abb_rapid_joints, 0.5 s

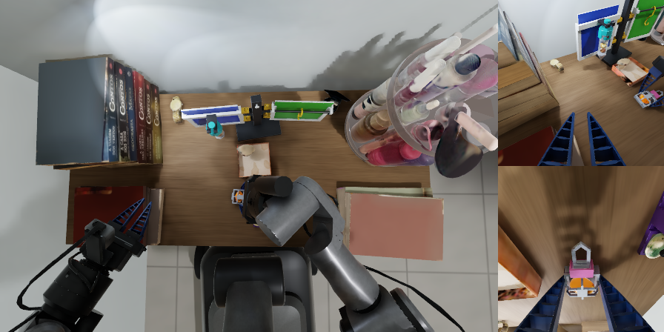R joints -17 -11 29 -98 -27 84 44, 282 16 15, 4 38 -93, -99 14 1, 42. L joints 16 85 -45 -131 -73 28 -32, 280 237 148, 76 -41 -50, -47 -88 0, 16. Camera 319 -39 700, 7 4 -100, -5 -100 -5
T_ROB_R: MoveAbsJ [-16.6,-10.9,29.5,-98.0,-27.4,84.0,44.2], vmax, fine, tool0;
T_ROB_R: g_MoveTo 41.8;
T_ROB_L: MoveAbsJ [16.1,85.0,-44.7,-131.3,-73.3,27.6,-32.2], vmax, fine, tool0;
T_ROB_L: g_MoveTo 16.1;

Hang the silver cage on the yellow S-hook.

T_ROB_R: MoveAbsJ [-17.3,-12.3,30.8,-98.4,-28.2,83.1,45.2], vmax, fine, tool0;
T_ROB_R: g_MoveTo 0.0;
T_ROB_L: g_MoveTo 16.3;
